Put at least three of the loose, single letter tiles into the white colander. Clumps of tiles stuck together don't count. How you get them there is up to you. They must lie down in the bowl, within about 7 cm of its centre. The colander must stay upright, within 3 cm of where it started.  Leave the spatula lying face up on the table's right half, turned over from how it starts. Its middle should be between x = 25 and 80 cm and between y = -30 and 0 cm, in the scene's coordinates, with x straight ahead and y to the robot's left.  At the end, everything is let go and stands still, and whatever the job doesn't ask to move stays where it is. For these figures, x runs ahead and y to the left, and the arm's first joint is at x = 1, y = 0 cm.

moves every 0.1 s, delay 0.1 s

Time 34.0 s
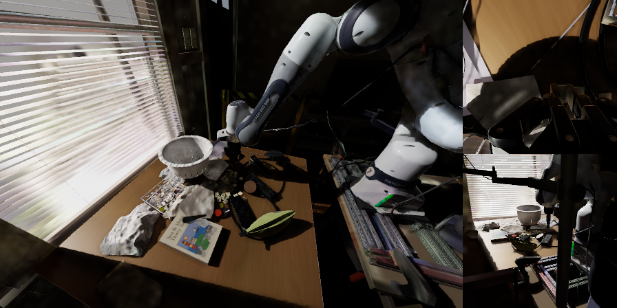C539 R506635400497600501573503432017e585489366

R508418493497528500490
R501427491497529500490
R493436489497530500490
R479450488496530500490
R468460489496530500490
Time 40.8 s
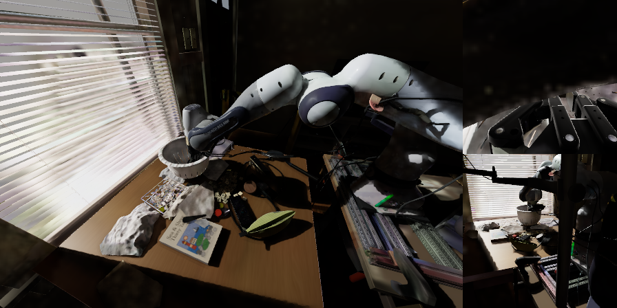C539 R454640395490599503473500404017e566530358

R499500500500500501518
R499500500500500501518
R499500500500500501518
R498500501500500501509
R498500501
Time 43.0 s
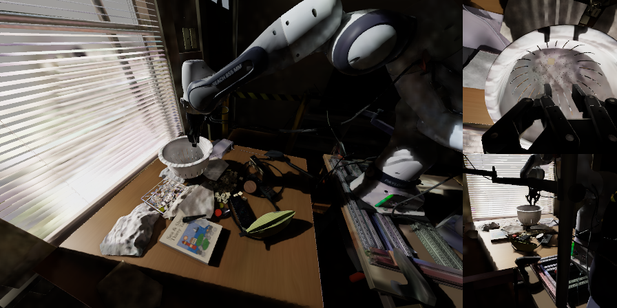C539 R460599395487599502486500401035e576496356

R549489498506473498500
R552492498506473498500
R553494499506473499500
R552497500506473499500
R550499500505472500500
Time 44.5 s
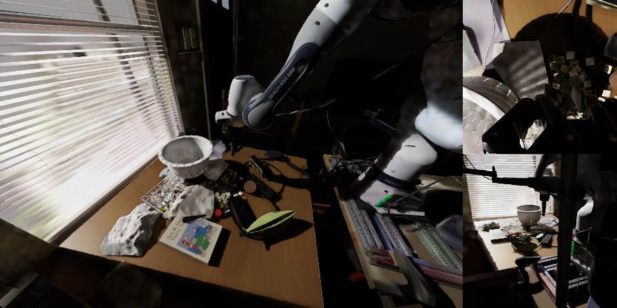C539 R502612391487599505579514440035e596474358

R489541511504481501500
R488537511504484501500
R487540511503484500500
R485539512503484500500
R483537513503485500500
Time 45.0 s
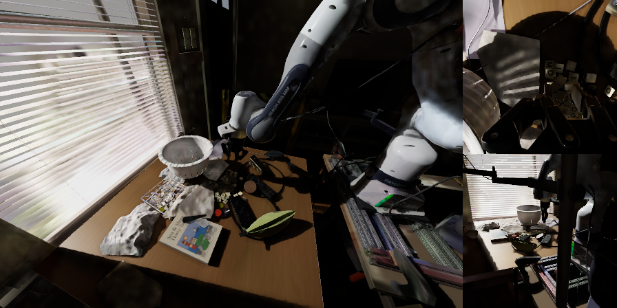C539 R503625390486599505591515460035e591480362

R482528514502490500500
R482525514501494497500
R481522514499497495500
R482521514499499494500
R484520514498500493500
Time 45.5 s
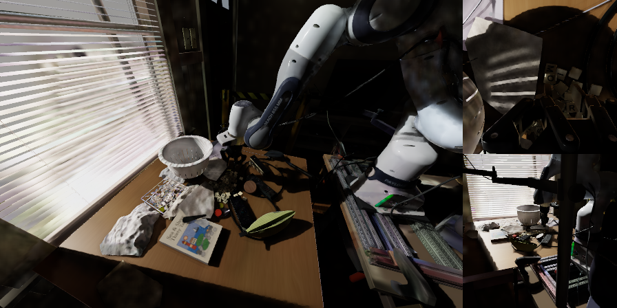C539 R502634390488599503595512471035e586487366

R486519514499500493500
R487517513499501494500
R488516512499501494500
R488516512498501494500
R489515511498501494500
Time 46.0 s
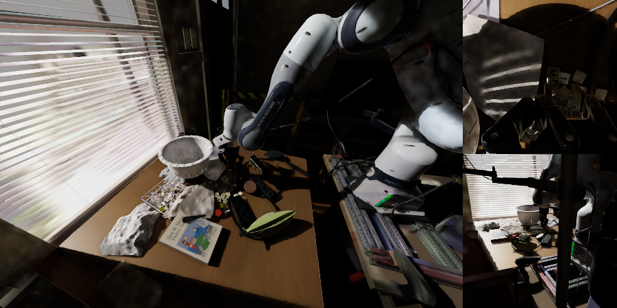C539 R501638391494600501596506471035e583491367

R489512512499501495500
R490509511500501497500
R490507511
R491506510
R492505510
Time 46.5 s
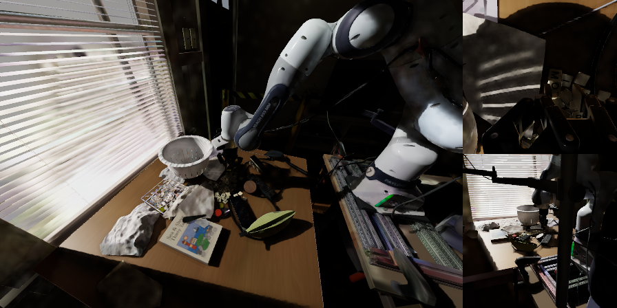C539 R500640391497600500596503471035e582494368

R492505510
R491504510
R491502509
R492500508
R495499505
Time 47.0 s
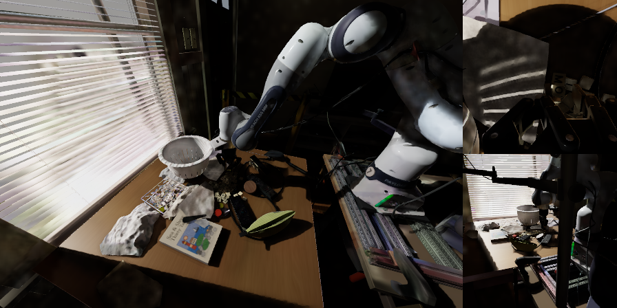C539 R499642393499600500596501471035e581496369

R498498502
R501498501
R502498500
R502499499
R502499499
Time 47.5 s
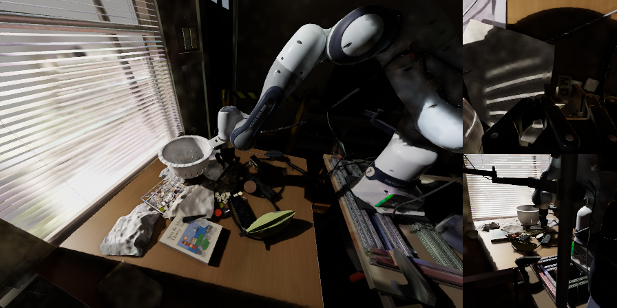C539 R498642394499600500596501471035e580497369

R502499499
R502499499
R502499499
R502499499
R502499499
R502499499
R502499499
R502498499
R501498499
R501498499
R501498500
R500498500
R500498500
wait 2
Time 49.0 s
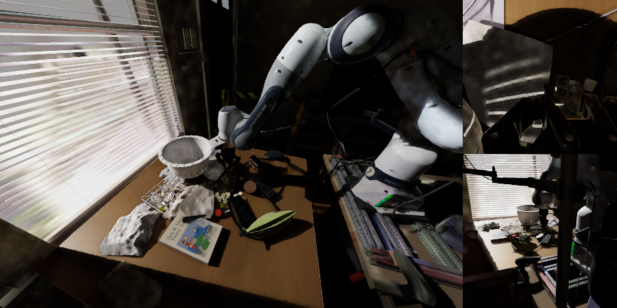C539 R498642394499600501596501471035e581497369

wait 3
R501502500
R502503499
R502504499
R502505499
R501505499499500500500
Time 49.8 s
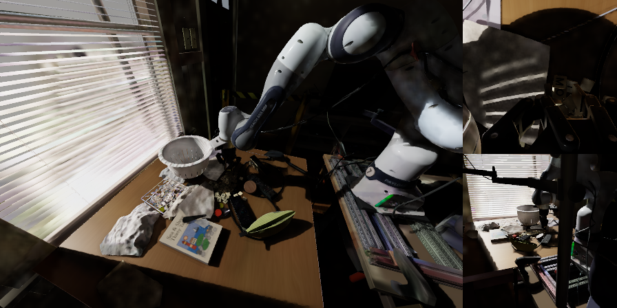C539 R499642393500600500596500471035e581496369

R500506500
R499507500
R499508500
R499509500
R499510500
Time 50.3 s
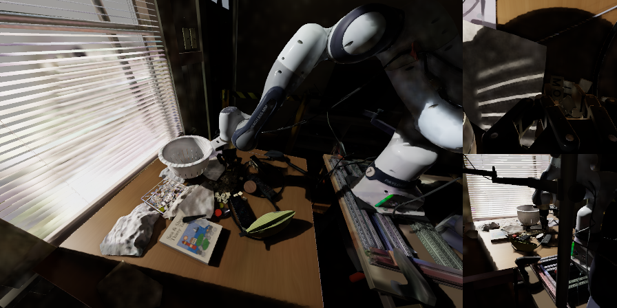C539 R501643393500600500596500471035e581496369

R498509500
R497509500
R496508501
R495508501
R495508501
R495507501
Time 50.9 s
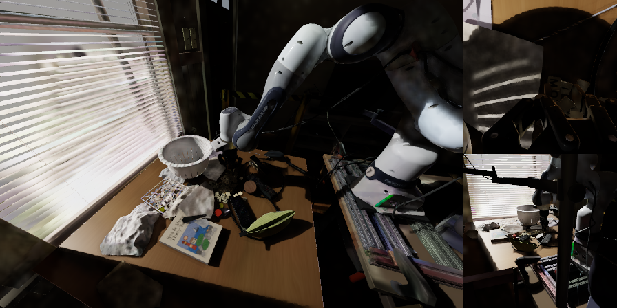C539 R501644393501600500596499471035e581497369

R495507501
R495505501
R496504501
R496503501
R496501502
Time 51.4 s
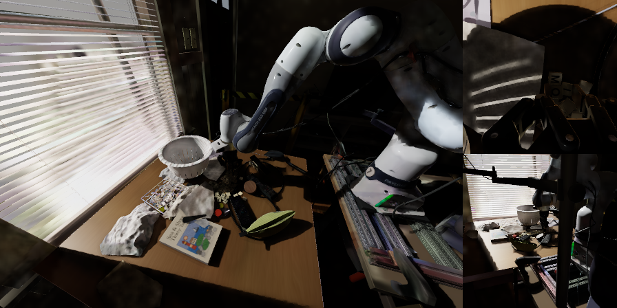C539 R501645393500600500596500471035e580498369

R497499502
R498498501
hold
hold
R501499498
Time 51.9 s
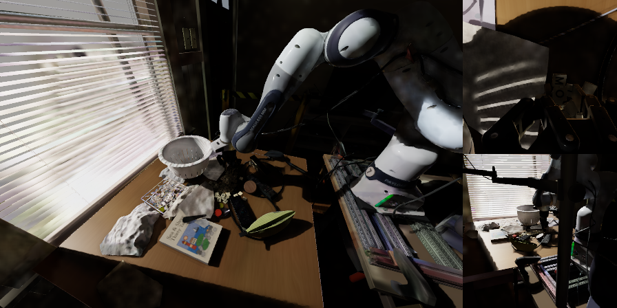C539 R500646393499600500595501470035e580498370

R501499498
R502500499
R502500499
R502500500
R502500499
R502500499
R502500499
R502500499
R502500500
R502500500500500499465
R502499500500500499465
R501499500500500499469
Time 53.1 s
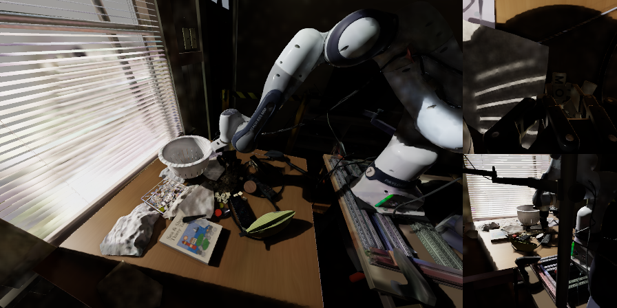C539 R500646393499600500596500471026e580498370

R500499500500500499479
R500499500500500499483
R500499500500500499483
R500499500500500500483
hold
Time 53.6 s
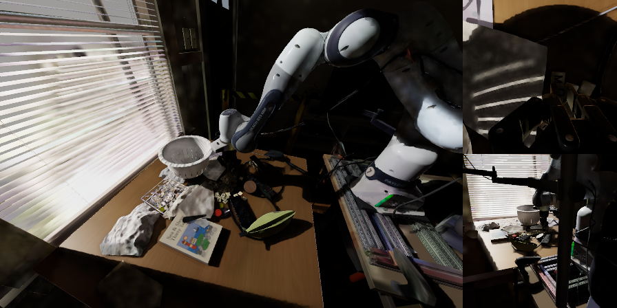C539 R500646393500600499596500471018e580498370

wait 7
R499477500500502500490
R499456500500504500490
R500441500500512501490
R503434498499520501490
R508435496498526501490
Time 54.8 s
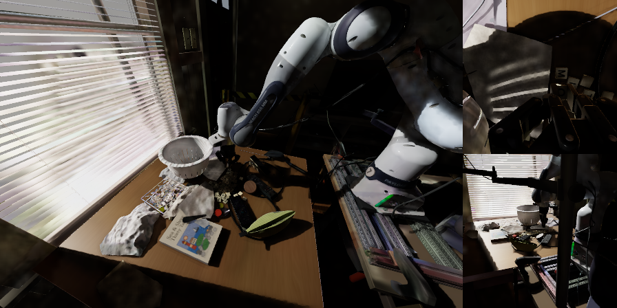C539 R498636394499600500594501466018e583493368

R512440494498528501490
R512444493498529501490
R510447493499529501490
R505452493499530500490
R500455493499530500490
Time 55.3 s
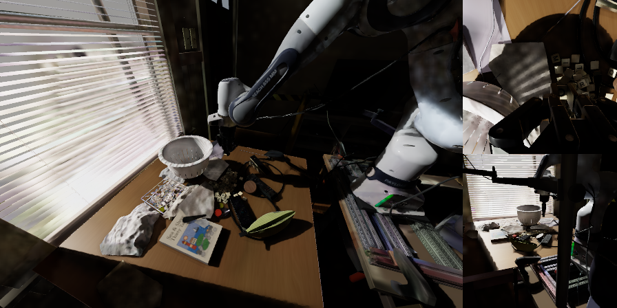C539 R497613394496600499578502438018e591481364

R492462493499530501490
R485467494499530501490
R477475495499530501490
R471480496499530501490
R465486497499530501490
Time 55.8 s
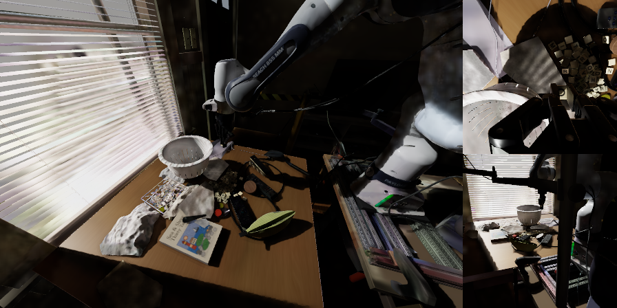C539 R492599393494600499552503415018e594476359

R460491498498530501490
R453498498498529501490
R447504499498529501490
R459508500499522501490
R458512501500522500490
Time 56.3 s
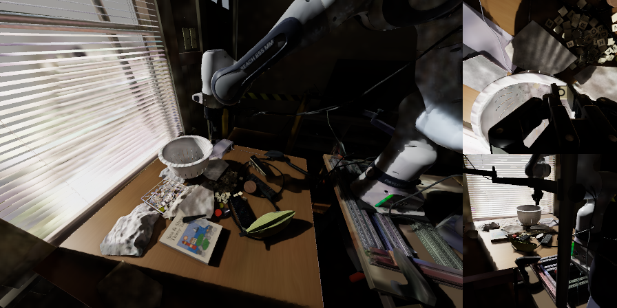C539 R479593391491600500521502402018e589480357

R456514501499524500490
R453517500499527501490
R451521499499528501490
R453529499500527501490
R455536500500525501490
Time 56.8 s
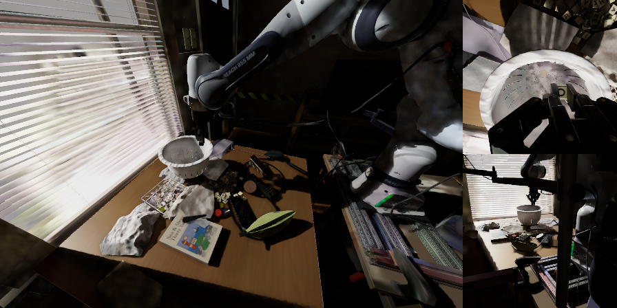C539 R466597390490599501491500400018e580490356

R461545500500518501490
R467550501501511500490
R471553502501507500490
R477541502501505500490
R482541501501504500490
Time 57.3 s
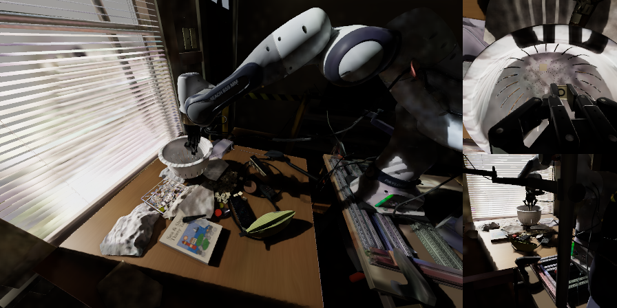C539 R456611389489599502476499403018e572505356

R486543501501503500490
R489546501
R490540501
R490537502501503502490
R489532502501503503490
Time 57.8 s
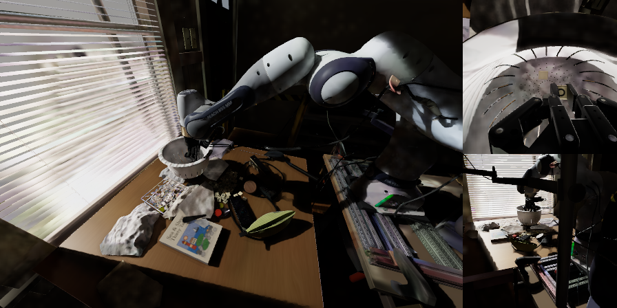C539 R455625389492600502475499403018e568517357

R489529502501503503490
R490526503501502503490
R490523503501502503490
R490521503501503503490
R491518503501503503490
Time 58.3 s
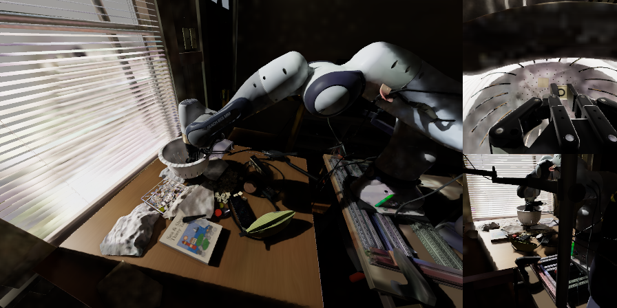C539 R454633389492600502475499403018e567523357

R491517503501503503490
R491517503501503503490
R492517503501503503490
R492515503501502503490
R492512503501502503490
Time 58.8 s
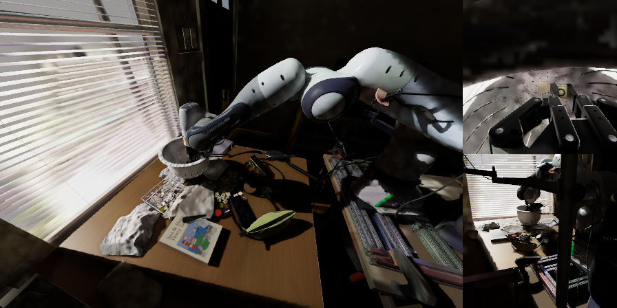C539 R454637389492600502475499403018e566526357

R492509503501502503490
R492508503501502503490
R493507502501502503490
R493508502501502502490
R495507502501502502490
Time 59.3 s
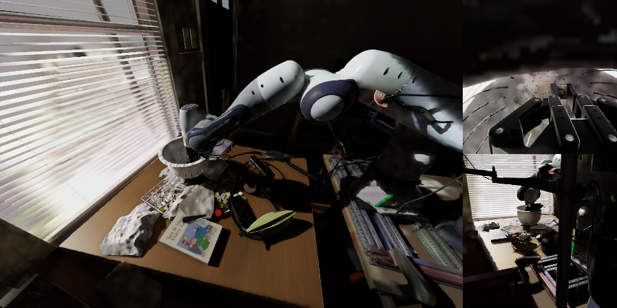C539 R453638389491600502475499403018e566528357

R496506502
R497503501
hold
R499498499
R500498498
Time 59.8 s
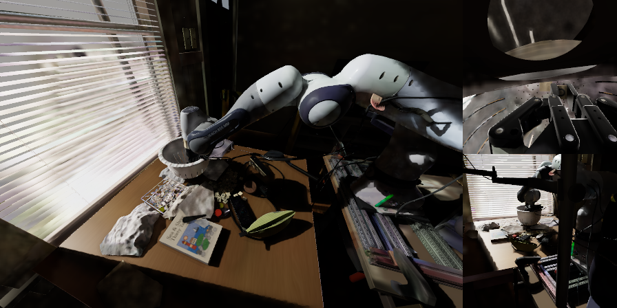C539 R452640390489599503473499404018e566531357

R501499498
R502499499
R502500499
R503500500
R503500500
R503500500
R502500499
R502500499
R502500499
R502500499
R502500499
R502499499
R502499499
R502499499
R501498499
R501498499
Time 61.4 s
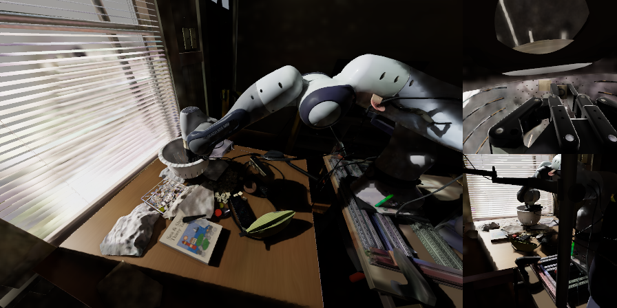C539 R452640390489599503473500404018e566531357

R501498500
R501498500500500500514
R501498500500500500510
R500499499500500500510
R500499499
hold
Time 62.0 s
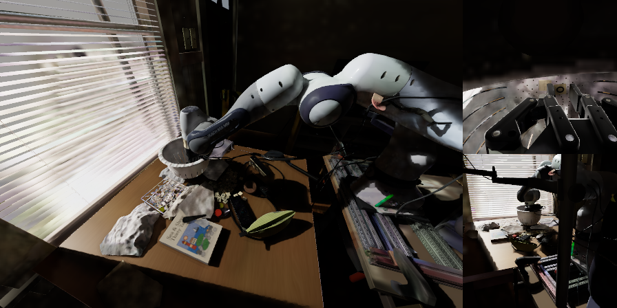C539 R452640390489599503473500404027e566530357

hold
hold
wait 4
R499477501
R499454501
R501433500
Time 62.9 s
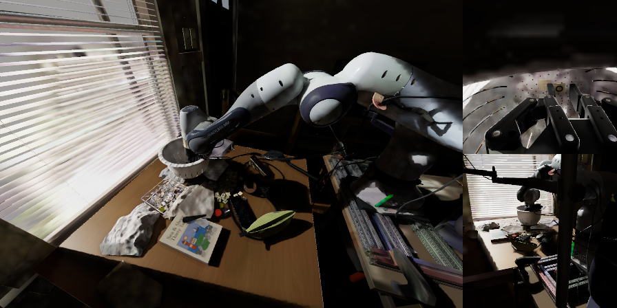C539 R452638390489599503473500404027e566527357

R506421498
R518420493499500497500
R528423490500500496500
R543435483500494495500
R556445477501489495500
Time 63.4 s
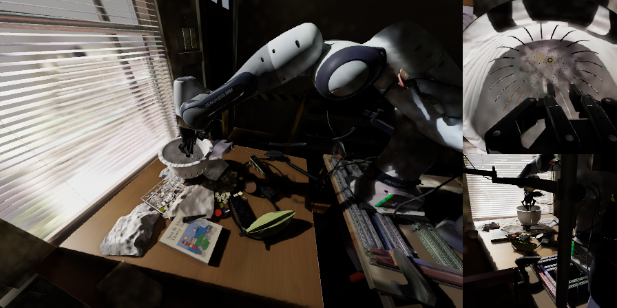C539 R451609388486599502473499404027e570509355

R562463475501485495500
R563476475502484495500
R559486477502483497500
R543493484502486499500
R539496484502487500500
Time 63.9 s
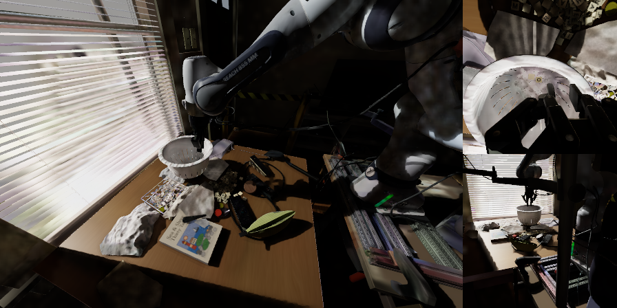C539 R469597379491600500487499401027e582486351

R539497484503486500500
R541497482503485500500
R531496486503488501500
R531495485502488501500
R533494485502487501500
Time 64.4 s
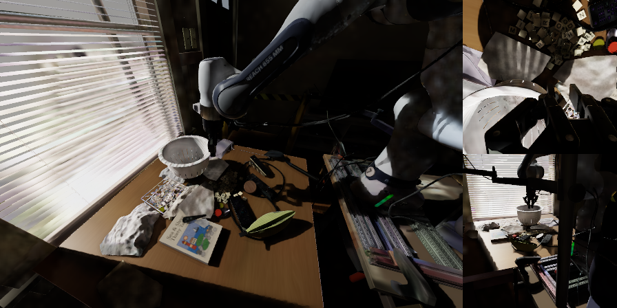C539 R484597372494600499499499400027e591476349

R537495483503485501500
R528495488503488502500
R528497487503487502500
R530499485502485501500
R533502483502483501500
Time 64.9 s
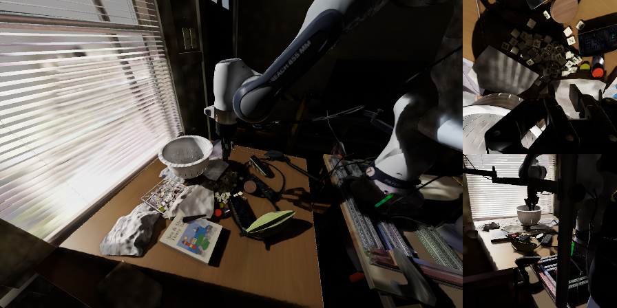C539 R498598365495600499512499401027e599469347

R523500488502486502500
R522506489503484502500
R521512490503481501500
R519514490503481501500
R513523492502479501500
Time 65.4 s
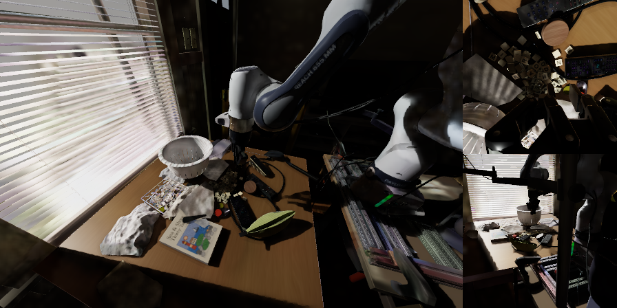C539 R511602359497600498529499404027e605466345

R507530495502477501500
R501528498502480502500
R493536502502480501500
R488542504501480501500
R484545506501480501500
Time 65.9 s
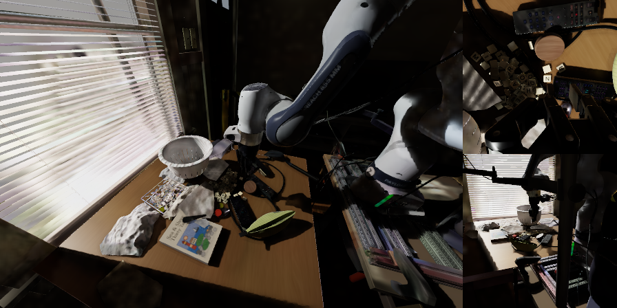C539 R518613355499600499550500413027e602467345

R482549507501480501500
R479551507501480501500
R477550506501480501500
R475537505500485501500
R475533505500490502500
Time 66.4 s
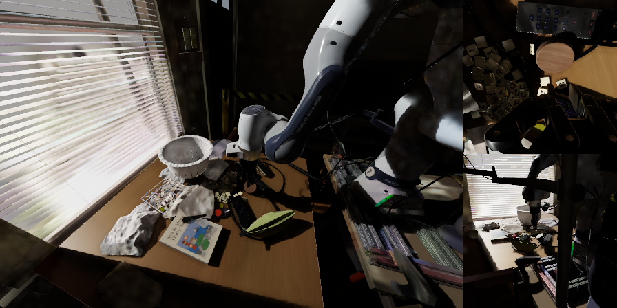C539 R520629355502600500567499426027e592474348

R475528505500494503500
R477526506500496503500
R478524506500496503500
R478522506500496503500
R478519507501497503500
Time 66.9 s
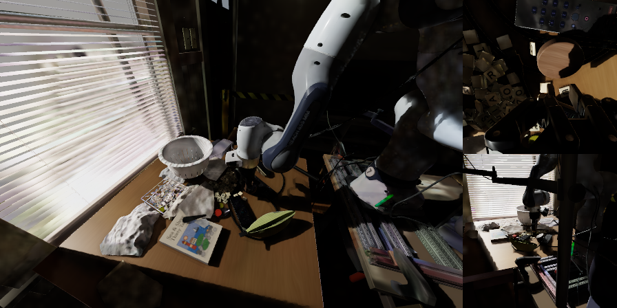C539 R520638355502600499570498429027e586480349

R479517507501497503500
R479516507501497502500
R479516507501497502500
R479516507501497503500
R479514507501497503500
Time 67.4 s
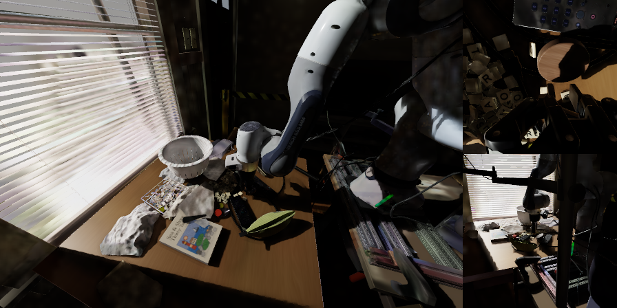C539 R520642355502600499570498429027e584483350

R480511507501497503500
R480508506501497503500
R480507506501497503500
R480506506501497502500
R480506506501497502500
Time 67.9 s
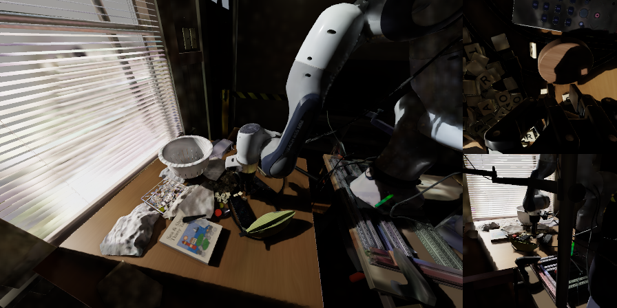C539 R519644355501600499571499429027e583485350

R482506506
R487505505
R493503503
R497501502
hold
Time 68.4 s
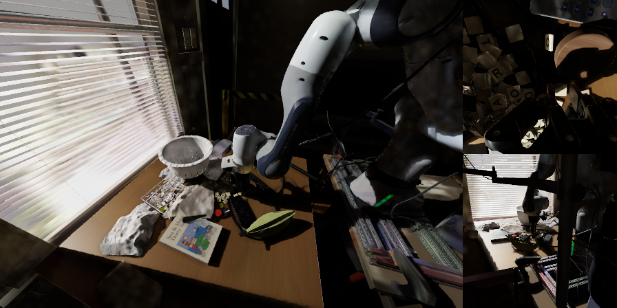C539 R515646357500600500572500431027e581488350

R501497499
R502497498
R502497498
R502497498
R502497498
R502497498
R502497499
R502497500
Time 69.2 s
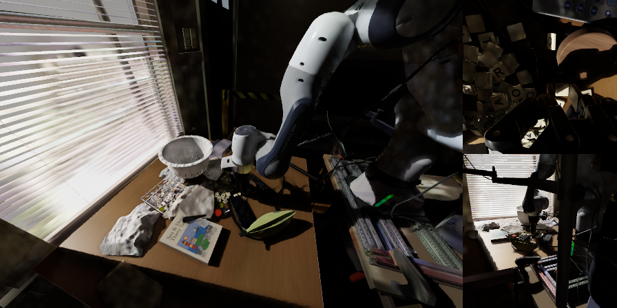C539 R514646357500600500572500431027e580488351

R502497500
R503498500
R503498500
R503499500
R503499500
R502500499
